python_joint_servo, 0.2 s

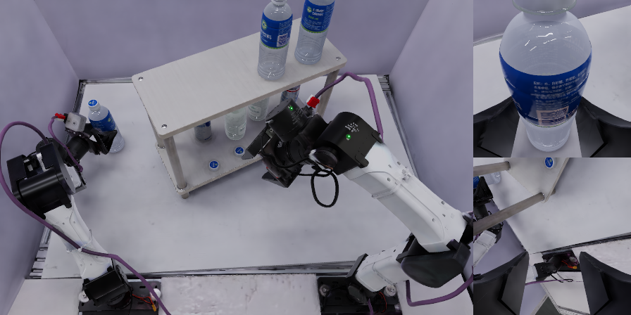R joints 50 83 103 -75 9 86, 206 -41 314, 49 32 -81, -46 -69 -55, 57. L joints 28 122 52 70 57 -1, 475 404 93, 89 -46 -1, -46 -89 3, 56. Camera -169 14 942, 53 -1 -85, -2 -100 0
right.servo_j([0.881, 1.454, 1.797, -1.316, 0.164, 1.495])
right.gripper.move(0.057)
left.servo_j([0.482, 2.134, 0.900, 1.224, 0.987, -0.021])
left.gripper.move(0.056)

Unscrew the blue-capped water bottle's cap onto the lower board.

right.servo_j([0.878, 1.460, 1.804, -1.337, 0.149, 1.511])
right.gripper.move(0.056)
left.servo_j([0.475, 1.922, 0.819, 1.203, 0.980, 0.010])
left.gripper.move(0.016)
